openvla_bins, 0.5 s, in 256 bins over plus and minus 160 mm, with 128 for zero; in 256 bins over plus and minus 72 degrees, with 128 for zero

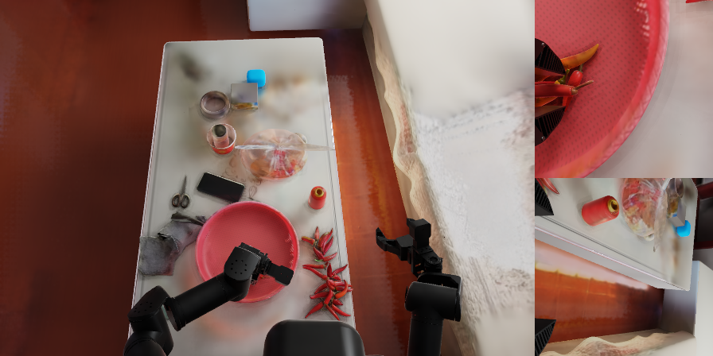R 385 142 1287, -25 -47 85, 96 -27 13, 94. L -39 328 1397, 1 42 91, -41 83 -38, 32. Camera 1440, -1 -43 -90

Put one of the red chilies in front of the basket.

128 128 128 128 128 128 255 129 129 130 127 128 128 3
